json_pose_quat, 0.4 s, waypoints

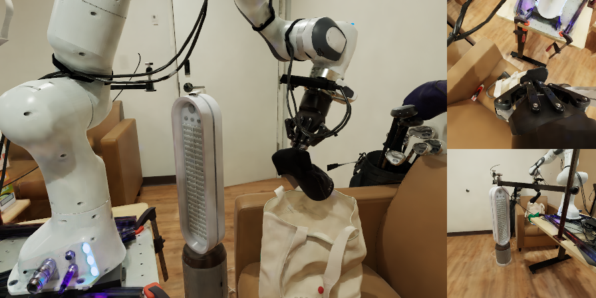R 510 28 258, -48 -16 -86, -38 92 4, 10. Camera 118 -634 507, 27 92 -29, 95 -30 -3
{"arm": {"position": [0.510, 0.028, 0.258], "rotation": [0.259, 0.192, -0.946, 0.030], "gripper": 0.010}}

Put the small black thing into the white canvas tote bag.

{"arm": {"position": [0.510, 0.030, 0.079], "rotation": [0.249, 0.184, -0.950, 0.034], "gripper": 0.000}}
